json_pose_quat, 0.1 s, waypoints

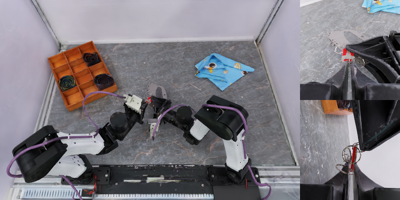R 312 27 103, 53 85 -3, 25 -13 96, 7. L 270 57 140, 85 -52 -10, -52 -85 -1, 3. Camera -164 2 955, 49 4 -87, 1 -100 -4
{"right": {"position": [0.312, 0.027, 0.103], "rotation": [0.096, 0.293, 0.654, 0.691], "gripper": 0.007}, "left": {"position": [0.270, 0.057, 0.140], "rotation": [0.177, 0.713, -0.205, 0.646], "gripper": 0.003}}

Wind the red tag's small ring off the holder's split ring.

{"right": {"position": [0.313, 0.026, 0.101], "rotation": [0.102, 0.300, 0.655, 0.685], "gripper": 0.000}, "left": {"position": [0.273, 0.056, 0.137], "rotation": [0.148, 0.798, -0.228, 0.537], "gripper": 0.000}}
